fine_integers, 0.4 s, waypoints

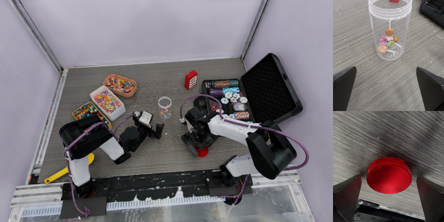R 145 -212 16, 10 6 -99, 52 -86 0, 83. L 286 -1 68, 82 -56 -11, -57 -82 -1, 91. Camera -194 -40 894, 54 -2 -84, -7 -100 -2
14470,-21201,1625,-29898,-8303,-1837,8312,28586,-70,6819,19926,-6297,17909,9088

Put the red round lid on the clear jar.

14470,-21201,1625,-29898,-8303,-1837,3114,28585,-69,6821,19926,-6296,17909,9120
